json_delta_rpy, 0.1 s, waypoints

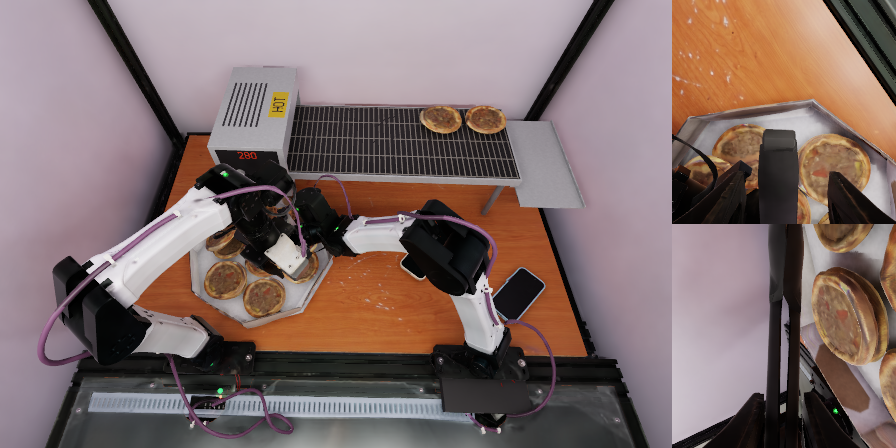R 221 205 125, -16 92 -35, -20 -38 -90, 17. L 155 122 189, -15 -31 -94, -81 59 -6, 41. Camera -147 1 851, 52 2 -85, 2 -100 -2

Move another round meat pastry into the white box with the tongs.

{"right": {"position": {"x": -0.9, "y": 0.7, "z": 3.9}, "rotation": {"roll": 0.7, "pitch": 0.1, "yaw": 0.2}, "grip": 0.14}, "left": {"position": {"x": -2.1, "y": -3.0, "z": 3.5}, "rotation": {"roll": -1.7, "pitch": 0.7, "yaw": 0.3}, "grip": 0.45}}
